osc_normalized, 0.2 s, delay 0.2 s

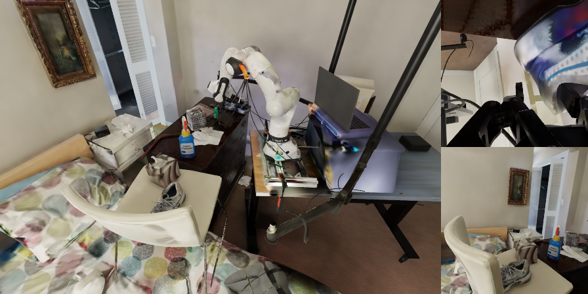R 176 -561 80, -80 -17 -58, 11 -98 15, 43. Camera 285 1052 902, 4 -79 -62, -100 -5 0

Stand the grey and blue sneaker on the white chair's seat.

[0.001, 0.000, -0.002, 0.000, 0.000, 0.000, -0.02]
